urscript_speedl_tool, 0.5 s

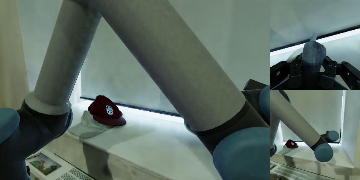R 338 204 493, 30 45 84, 81 35 -48, 37. Camera 339, 0 20 98, 100 0 0

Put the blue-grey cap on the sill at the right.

speedl(in_tool([0.040, -0.085, -0.095, -0.41, -0.82, 0.40]), a=5)
rq_move(255)
